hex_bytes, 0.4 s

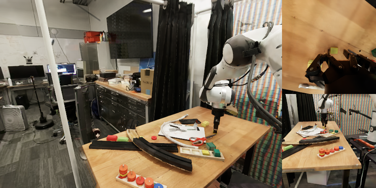R 500 486 849, 0 100 -2, -52 -2 -85, 55. Camera 512, -1 25 97, 100 2 0

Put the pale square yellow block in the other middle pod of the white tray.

7FC804802800800800560
